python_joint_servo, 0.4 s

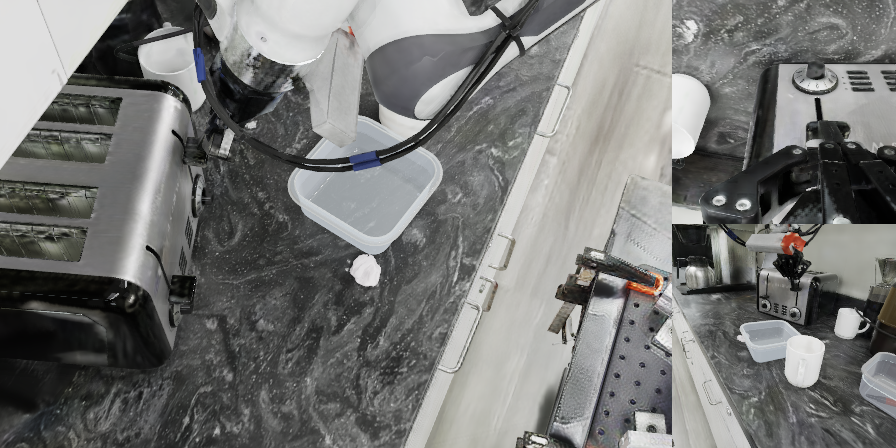R joints -76 52 85 -123 -72 135 28, 634 37 157, 39 10 -91, -29 96 -2, 0. Camera 288 520 963, 19 -47 -86, -92 -38 0
arm.servo_j([-1.330, 0.907, 1.475, -2.150, -1.260, 2.361, 0.480])
arm.gripper.move(0.000)

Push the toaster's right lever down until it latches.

arm.servo_j([-1.273, 0.955, 1.371, -2.149, -1.362, 2.421, 0.523])
